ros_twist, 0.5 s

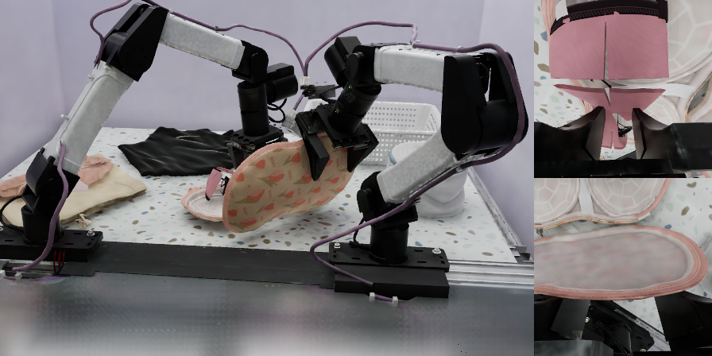R 154 -205 126, 45 35 -82, 61 -79 -1, 82. L 268 -30 57, 9 -10 -99, -76 -65 0, 34. Camera -948 -181 547, 92 8 -37, 9 -100 1

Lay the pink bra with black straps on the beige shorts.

right_twist: {linear: {x: 0.000, y: 0.000, z: 0.000}, angular: {x: 0.00, y: 0.00, z: 0.00}}
right_gripper: {position: 0.083}
left_twist: {linear: {x: 0.001, y: 0.001, z: 0.000}, angular: {x: 0.00, y: 0.00, z: 0.00}}
left_gripper: {position: 0.029}
